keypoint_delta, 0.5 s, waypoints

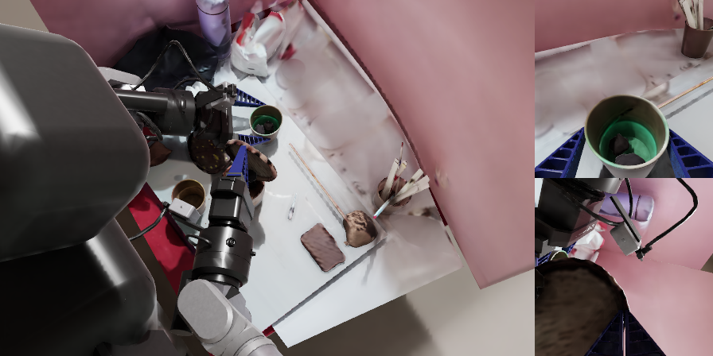R -33 988 363, 7 21 98, -17 -96 22, 4. L 6 1139 482, 94 34 6, 7 0 -100, 71. Camera 1208, 1 95 30, 100 -1 0

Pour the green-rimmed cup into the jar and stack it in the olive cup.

R516533473447443510442452497 L500501499500499510502499490
